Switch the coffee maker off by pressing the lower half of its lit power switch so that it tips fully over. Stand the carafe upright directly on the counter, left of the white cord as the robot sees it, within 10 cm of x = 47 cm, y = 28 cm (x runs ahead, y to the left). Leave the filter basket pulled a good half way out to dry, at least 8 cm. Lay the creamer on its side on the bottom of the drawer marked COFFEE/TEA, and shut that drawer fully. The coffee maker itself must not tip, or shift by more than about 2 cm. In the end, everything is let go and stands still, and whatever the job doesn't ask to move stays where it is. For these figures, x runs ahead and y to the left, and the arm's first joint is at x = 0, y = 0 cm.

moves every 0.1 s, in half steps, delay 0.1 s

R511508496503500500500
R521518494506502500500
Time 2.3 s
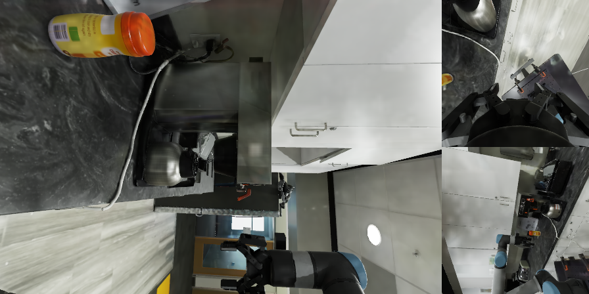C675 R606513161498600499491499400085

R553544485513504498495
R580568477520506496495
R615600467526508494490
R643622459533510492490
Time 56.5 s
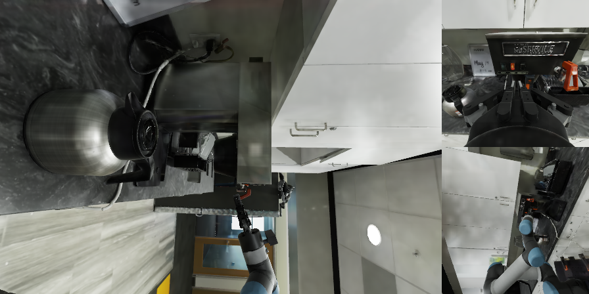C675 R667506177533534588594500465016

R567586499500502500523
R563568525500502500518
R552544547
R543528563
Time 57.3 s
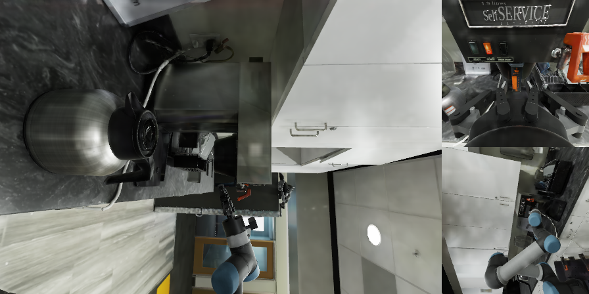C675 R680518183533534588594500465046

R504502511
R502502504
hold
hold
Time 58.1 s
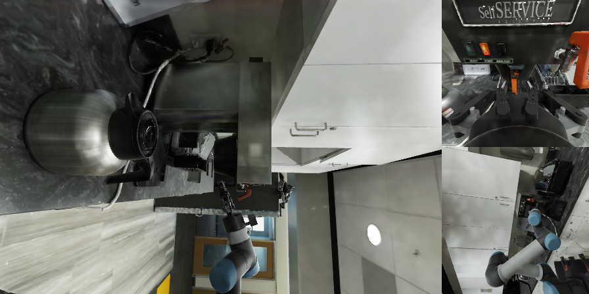C675 R680519184533534588593500464045

hold
R500500500500500500469
R495500496500500500469
R497500497500500500469
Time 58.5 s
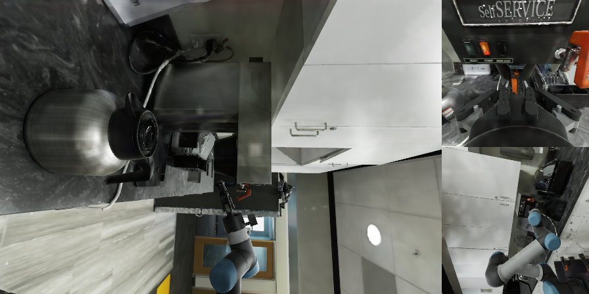C675 R680519184533534588594500465031

R497500497
R497500497
R497500497
R497500497
R495500490
R493500486
R486500470
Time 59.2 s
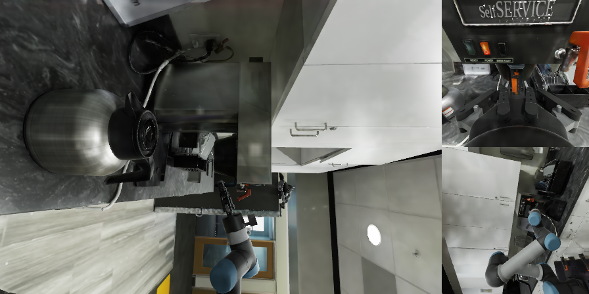C675 R680519184533534588594500465031

R481500455
R472500434
R468500417
R463500405
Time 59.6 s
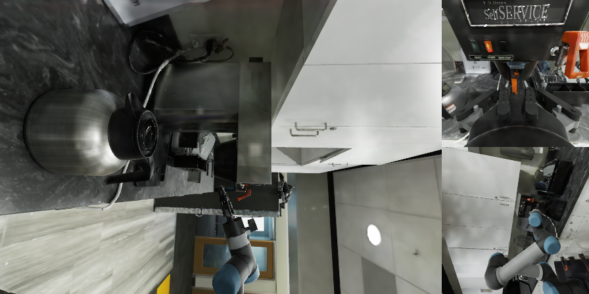C675 R678519179533534588594500465031

R460500400
R461500404
R463500411
R469500429
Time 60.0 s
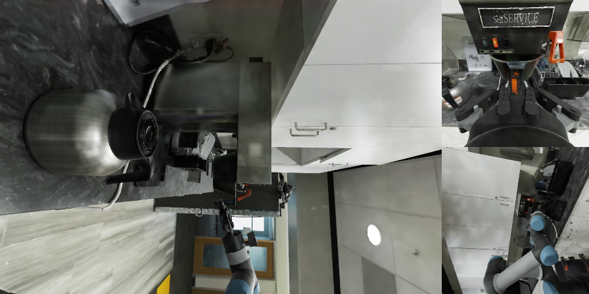C675 R674519168533534588594500465031

R476500445
R483500464
R489500480
R492500491
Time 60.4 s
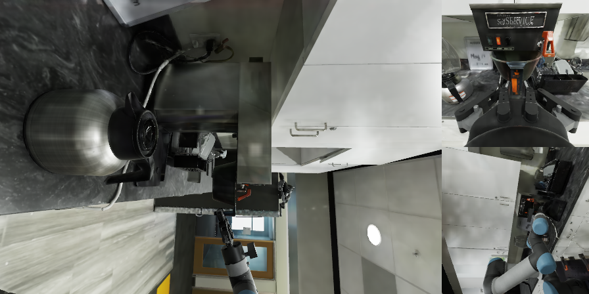C675 R672519161533534588594500465031

R494500495
R496498499
R496500499
R496500502
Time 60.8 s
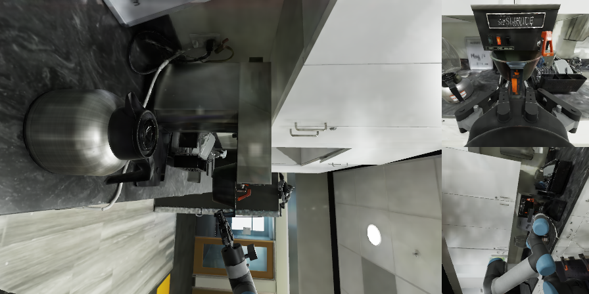C675 R671519160533534588594500465031

R496498502
R496498502500500500520
R497498500500500500520
R496500499500500500520
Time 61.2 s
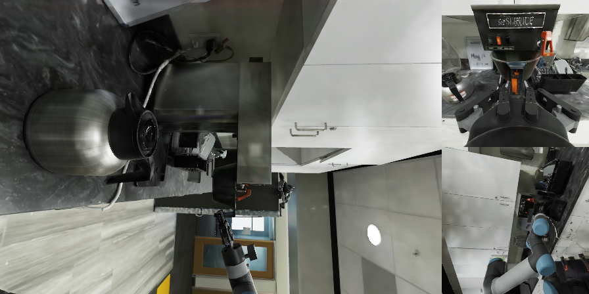C675 R671519160533534588594500465031

R496500499500500500520
R496498499500500500514
R496498499
R492490485500500500510
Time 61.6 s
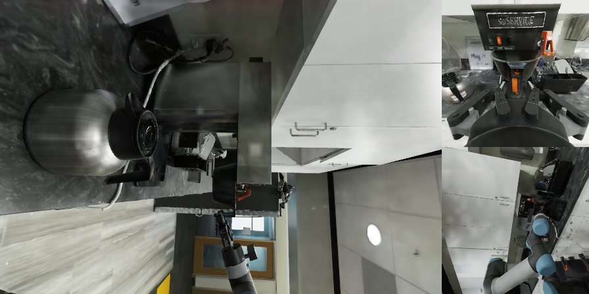C675 R671519160533534588594500465051

R486484470500500500510
R477472444500500500528
R471460423500500500528
R473460424500500500525
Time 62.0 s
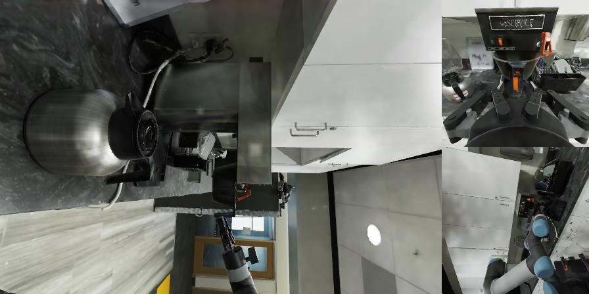C675 R669518157533534588594500465061

R476462432500500500524
R482472453500500500510
R489482470500500500506
R496488483
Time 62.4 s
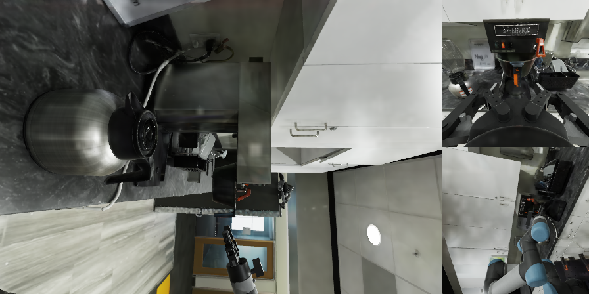C675 R666513149533534588594501465085

R498494490
R501496496
R501496496
R503496497
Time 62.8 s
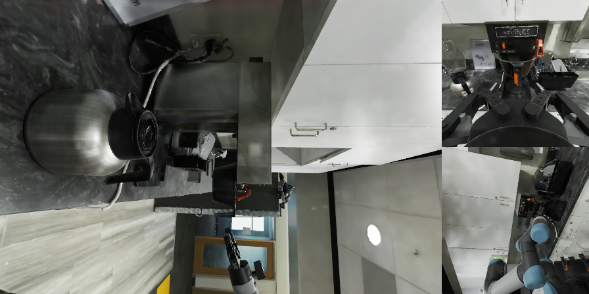C675 R666513147532534588594501465085

hold
hold
hold
hold
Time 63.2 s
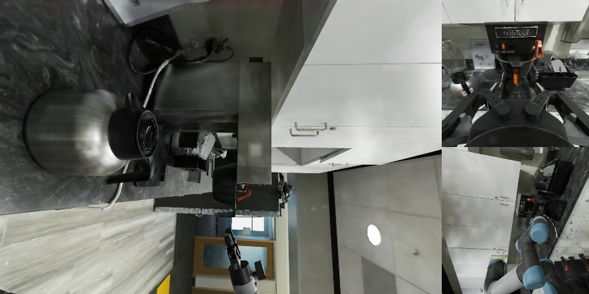C675 R666512147533534588594500465085

hold
hold
hold
hold
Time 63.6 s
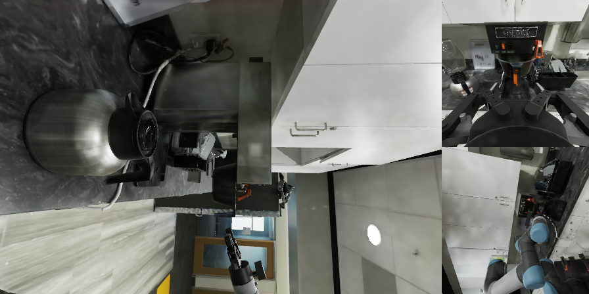C675 R666512147533534588594500465085

hold
hold
hold
hold
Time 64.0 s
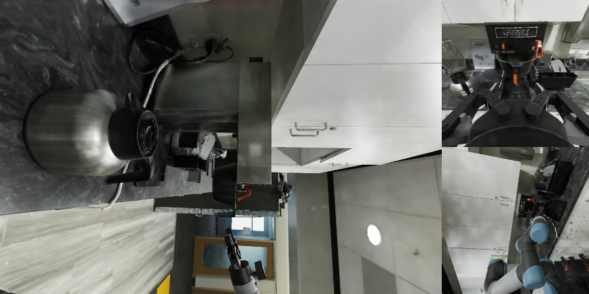C675 R666512147533534588594500465085

hold
hold
hold
hold
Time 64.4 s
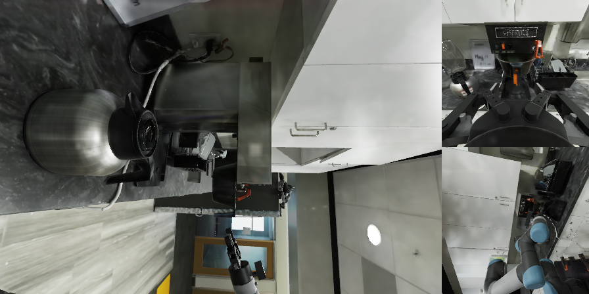C675 R666512147533534588594500465085

done
